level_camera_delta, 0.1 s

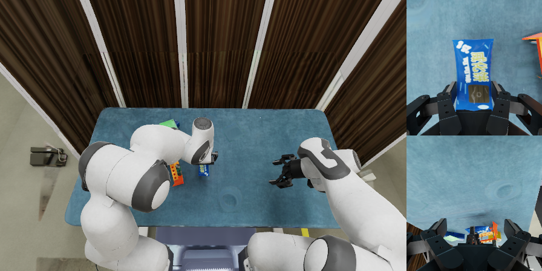R 305 931 418, -60 77 21, -32 0 -95, 85. L 8 1042 522, 1 100 0, -100 1 -1, 51. Camera 1133, 1 84 55, 100 -1 0

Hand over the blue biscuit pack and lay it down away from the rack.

R500500500500500500501 L541481480499472501501
